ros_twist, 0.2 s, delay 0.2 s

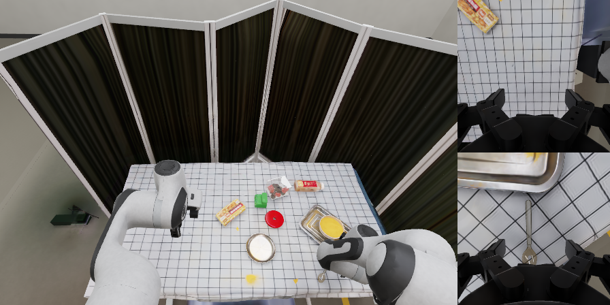R 263 -387 51, -4 3 -100, -65 -76 0, 85. L 329 250 303, -1 3 -100, -100 1 1, 85. Camera -63 78 1123, 68 0 -74, 2 -100 2

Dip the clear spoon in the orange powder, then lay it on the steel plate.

right_twist: {linear: {x: 0.010, y: 0.010, z: -0.021}, angular: {x: 0.00, y: 0.00, z: 0.00}}
right_gripper: {position: 0.041}
left_twist: {linear: {x: 0.000, y: 0.000, z: 0.000}, angular: {x: 0.00, y: 0.00, z: 0.00}}
left_gripper: {position: 0.085}
